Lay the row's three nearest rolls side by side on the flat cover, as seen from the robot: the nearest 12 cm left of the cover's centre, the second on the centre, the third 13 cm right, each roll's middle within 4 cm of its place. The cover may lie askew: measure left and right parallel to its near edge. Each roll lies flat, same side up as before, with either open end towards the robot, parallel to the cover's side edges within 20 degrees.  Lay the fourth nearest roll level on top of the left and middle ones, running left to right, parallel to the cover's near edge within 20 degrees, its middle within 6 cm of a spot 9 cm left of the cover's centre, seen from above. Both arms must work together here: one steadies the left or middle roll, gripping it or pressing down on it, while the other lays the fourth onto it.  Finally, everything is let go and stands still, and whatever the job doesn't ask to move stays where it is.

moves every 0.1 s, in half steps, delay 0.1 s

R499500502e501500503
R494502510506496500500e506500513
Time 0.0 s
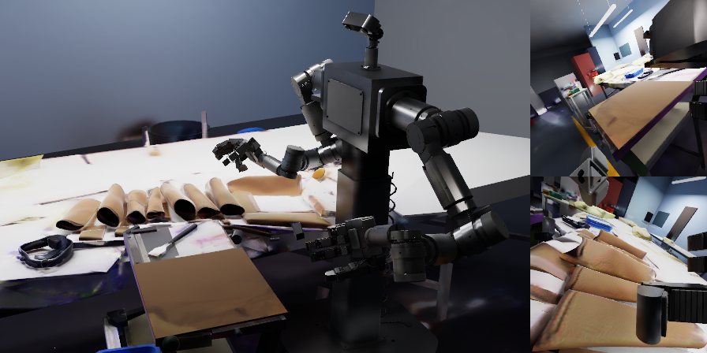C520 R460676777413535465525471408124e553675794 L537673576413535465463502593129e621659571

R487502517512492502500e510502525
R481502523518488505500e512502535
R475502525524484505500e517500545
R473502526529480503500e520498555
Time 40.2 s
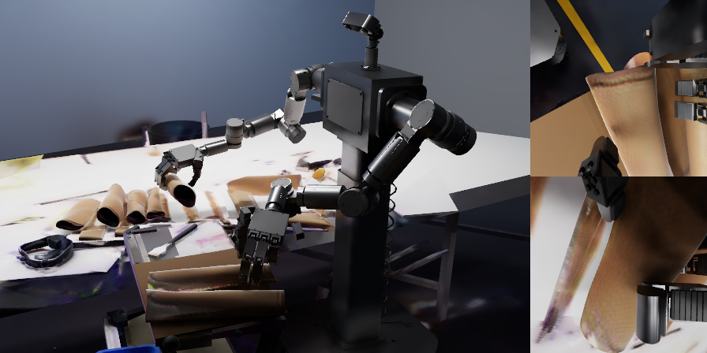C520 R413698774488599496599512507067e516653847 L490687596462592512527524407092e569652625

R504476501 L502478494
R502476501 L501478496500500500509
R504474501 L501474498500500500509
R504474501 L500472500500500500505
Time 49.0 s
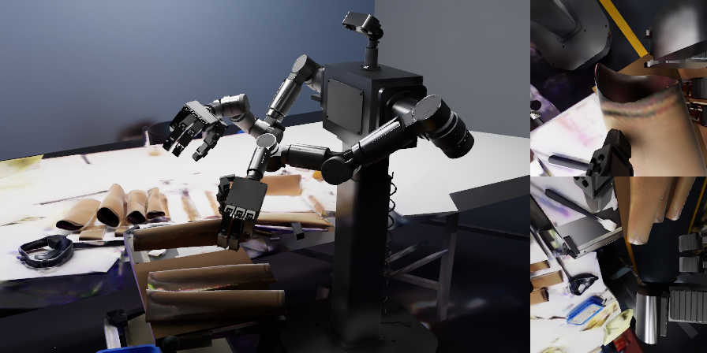C520 R440629666457587476552546573108e489643782 L475677627466582545519553417058e558632642

hold
R482510512499506497500e505508504
R433540547498520493500e511522517
R377580596501536487500e517534534
R339622650502550484500e526546549
R329656704506560483500e536552561
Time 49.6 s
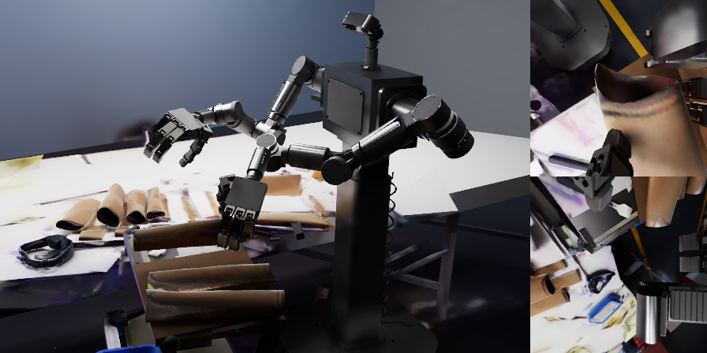C520 R421641680460590483568542560108e492648786 L475676627466582545519553417058e558632642

R343678752509566482500e544554568
R417606655507538492500e527530540
R439606669511536494500e529526541
R433648759514552491500e546536558
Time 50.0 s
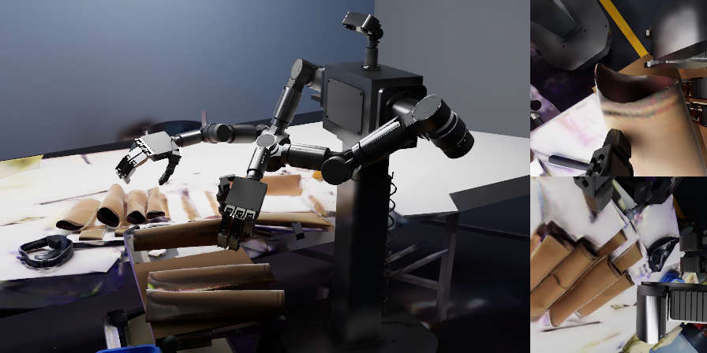C520 R394671722466594503590531532109e499657798 L475676627466582545519553417058e558632642

R465600675512534492500e532522540
R487582658511530494500e529516535
R490598715517538496500e538520545
R503590705521532495500e537516542
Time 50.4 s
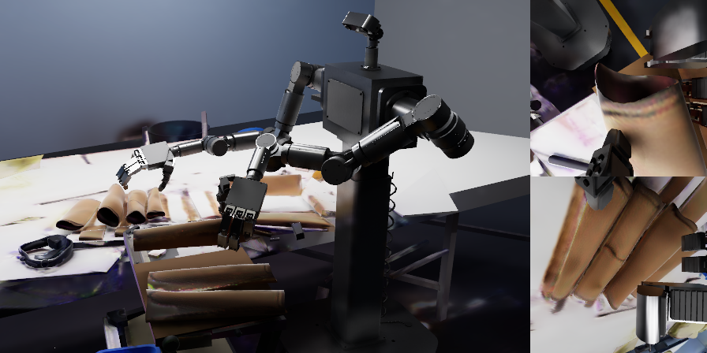C520 R386695766475595520597524506110e506662806 L475676627466582545519553417057e558632642

R509550617511518498500e521508523
R505518543503506499500e510504508
R502504507
hold
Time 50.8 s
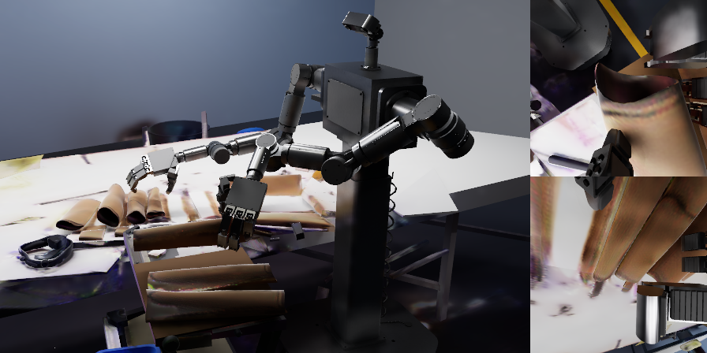C520 R387705788480593530597522496110e511664812 L475676627466582545519553417057e558632642

hold
hold
R506510502502500501461 L500510500
R511518504504500501461 L500518500502498501490
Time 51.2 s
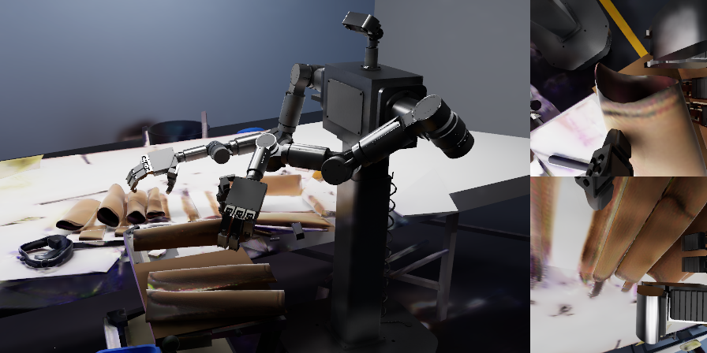C520 R387705788480593530597522496086e511665812 L475677627466582545519553417057e558632642

R514522503504500501506 L499520502
R516524504504500500500 L499520502
R509516504 L499512502
R504516501 L500516500
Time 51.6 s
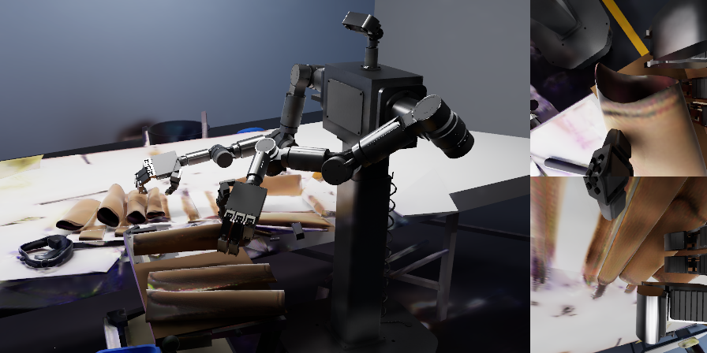C520 R390709789479592533597523497067e513666812 L474680627465582546519554418057e558632642

R500522500 L500524500
R500520500 L500522500
R500512500 L500514500
R500508500 L500512500
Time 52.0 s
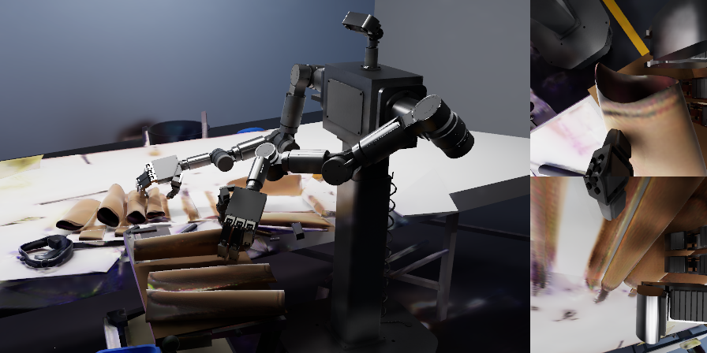C520 R390713790480592533597523497068e514666812 L474685627465582546519554418057e558632642

R512504502 L500506500
R524502505
R526500506
R527502508
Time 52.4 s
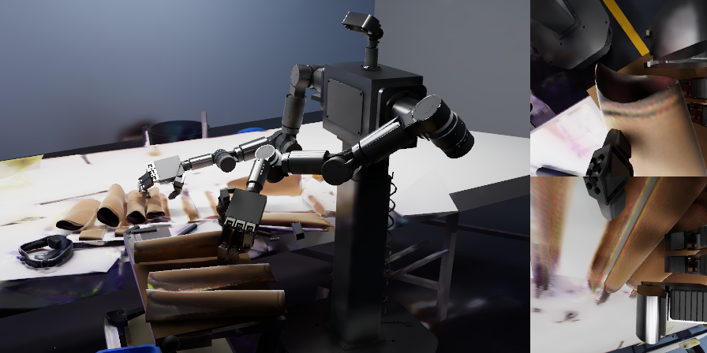C520 R393713790479592533597523497068e516667812 L474686627465582546519554418057e558632643

R527502508
R528502506
R528504506
R522504504
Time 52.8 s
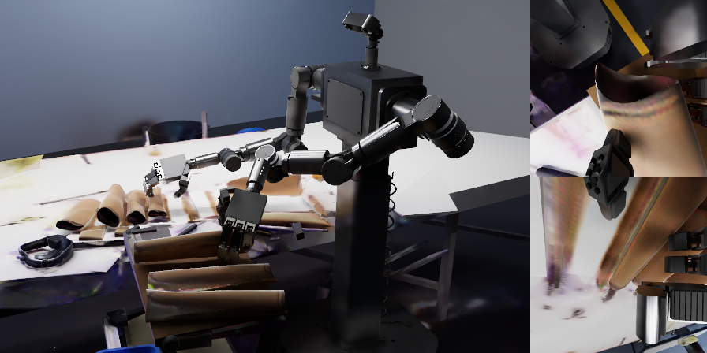C520 R398712791477592533597525497070e522669814 L474686627465582546519554418057e558632642

R500504500
R481502495 Le495498490
R477500493 Le495498490
R489512496
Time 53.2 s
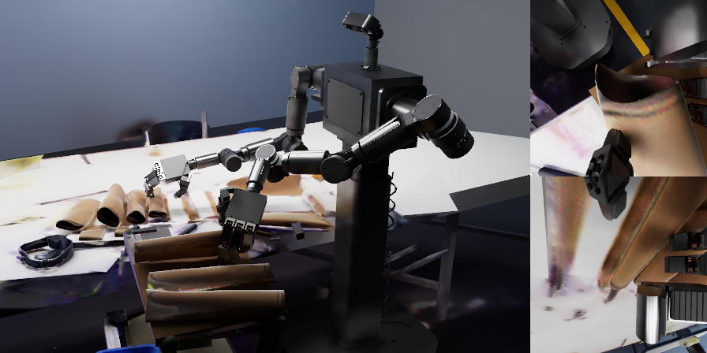C520 R397713791479592533597524497069e522669814 L474686628465582546519554418057e558632642

R498524499
R500526500
R500528500
R502532501
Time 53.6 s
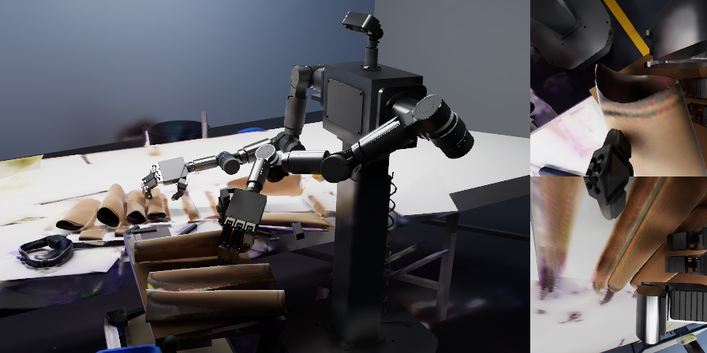C520 R395715790476591533596526497069e519668813 L474686628465582546519554418057e558632642

R504534501
R504534501501502498493
R503534503501502498493
R504534501500500496460 L500500500503500499540
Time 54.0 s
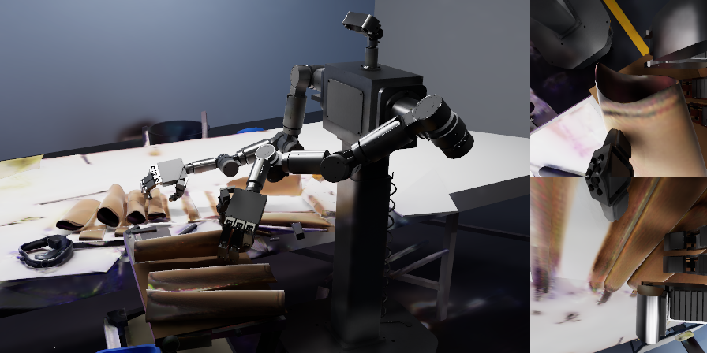C520 R393716790474591534596528497061e517667812 L474686628465582546519554418057e557632642

R502534501500500496460 L501500498503500499540
R507532505500500496488 L501498498500500500540
R513530505500500496478 L500498500500500500507
R513528505 L501498498500500500505
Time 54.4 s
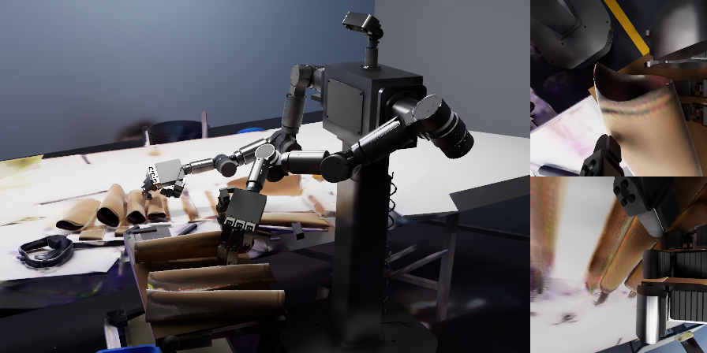C520 R391716789475591534596528498000e515666811 L474685628465581546519555419084e557632641

R513530505 L501496496
R513522505 L502490494
R513512505 L504486491
R514510503 L504480489
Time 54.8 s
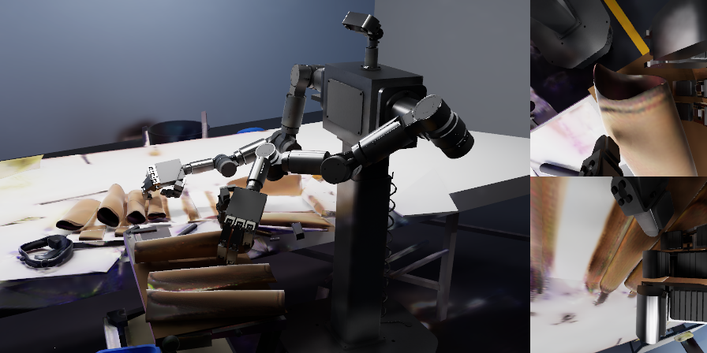C520 R392716789475591534596528498000e515667811 L474684627465581546519555418086e558633640

R510510502 L505478487
R508508501 L504478484
R508508501 L504478484
R507506503 L504476491
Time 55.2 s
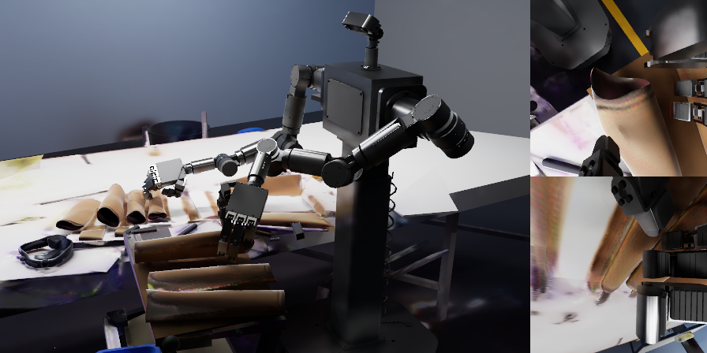C520 R393716790475591534596527498000e516667812 L475679624465581546519555418086e558635638

R506504502 L503474493
R506504500 L503474493e493496484
R506504500 L502476494
R506496502 L501474496
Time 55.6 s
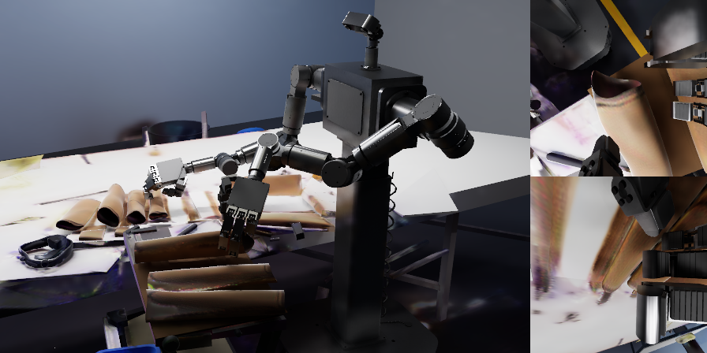C520 R393715790476591534596526498000e517667812 L476674623465581546519555419086e557635636

R508488501 L500472500
R508486501 L500472500
R504482501 L500472500
R502476501 L500472500
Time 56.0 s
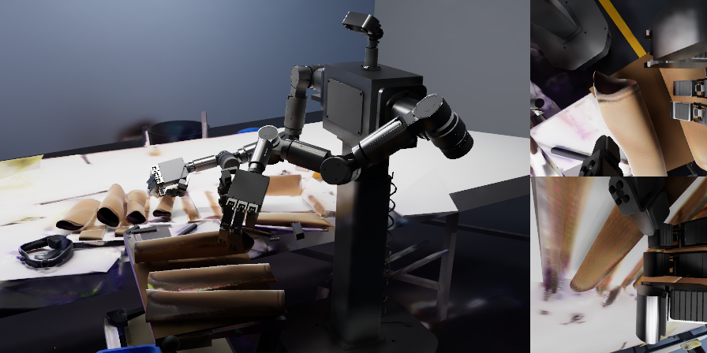C520 R396715790479592534597523497000e519668813 L476668622465582546520554418086e556633635

R504474501 L500472500
R504474501 L500472500
R504476501 L500472500
R504488501 L500484500
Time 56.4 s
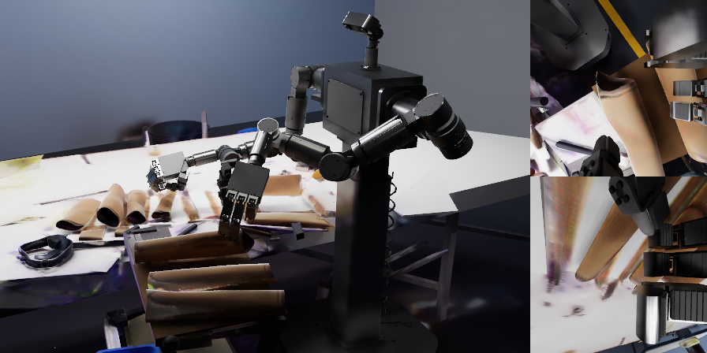C520 R396709790479592533597523497000e521669813 L476663622465582546520554418086e555631635

hold
hold
hold
hold
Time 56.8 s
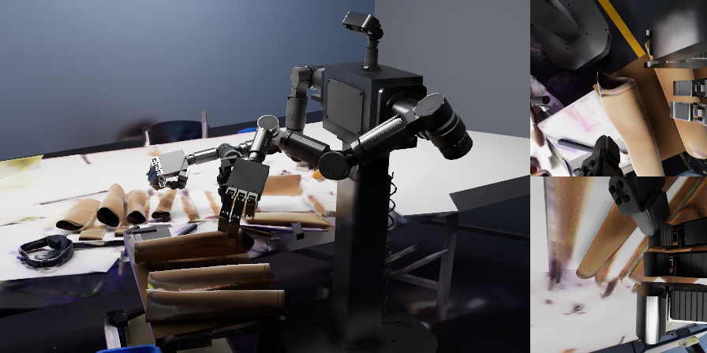C520 R397708790479592533597523497000e521669813 L476661622465582546519554418086e554630635

hold
R502498501496504500540
R502498501491508501540
R504500501492508499540
R506500502492508499537
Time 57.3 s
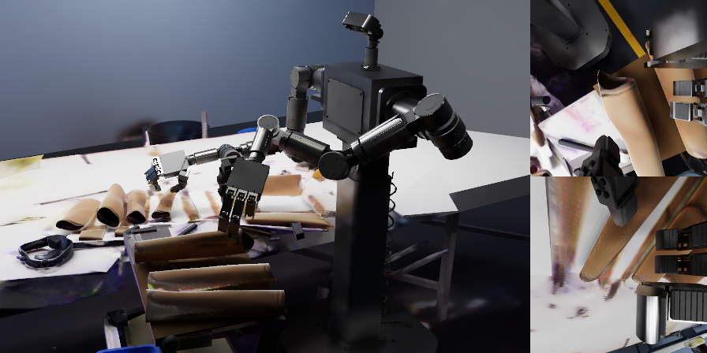C520 R397708791481593531597522493044e522669811 L476661622465582546519554418086e554630635

R502498501494504500522
R503498499494504500506
R504498501493508502500
R504500501491508501500
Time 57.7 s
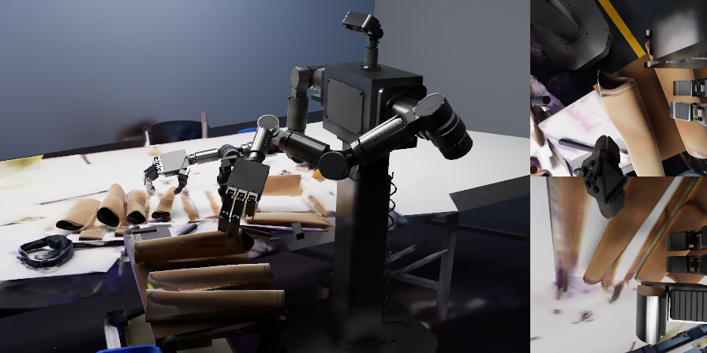C520 R398708792482595527597522487072e524670808 L476661622465582546519554418086e554630635

R504498500492508499500
R502498501494506500500
R503498499494504500500
R504498501492506499500
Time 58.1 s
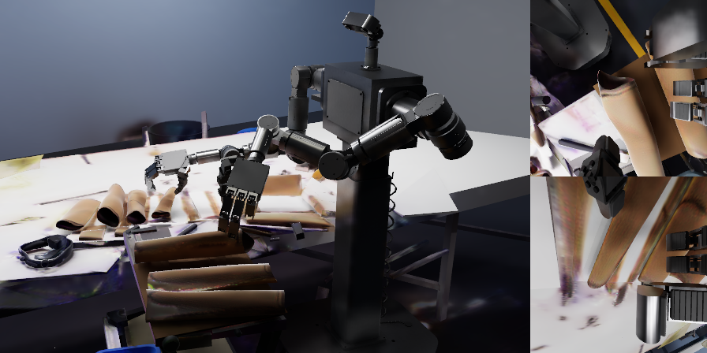C520 R399708792483596523596521481072e525670803 L476661622465582546519554418087e554630635

R502500501494506500500
hold
hold
hold
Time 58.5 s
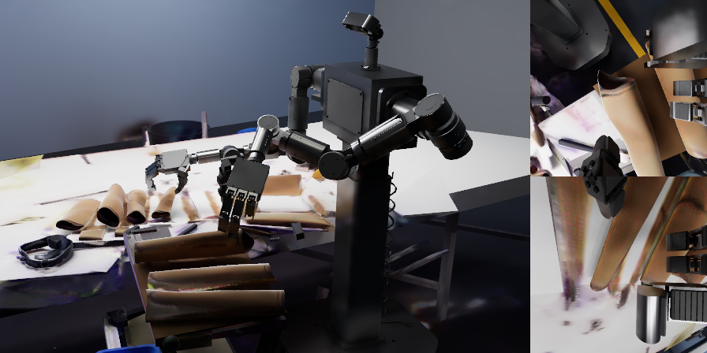C520 R399707792484597519595520477072e526670801 L476661622465582546519554418087e554630635

hold
R501510498500500500496
R503524499
R502528501
R502526501
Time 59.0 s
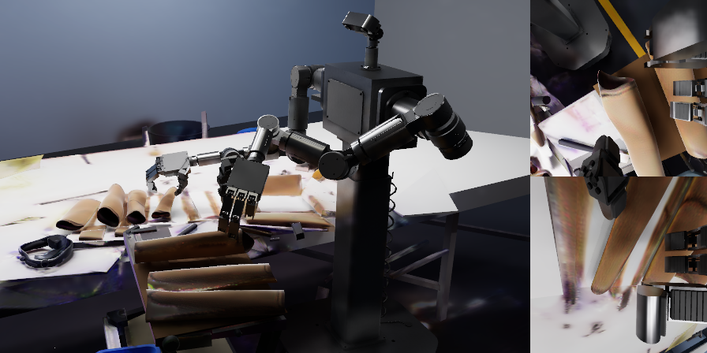C520 R399710792484597519595520477068e526670801 L476661622465582546519554418087e554630635

R500526500
R500526500
R500528500
R500528500
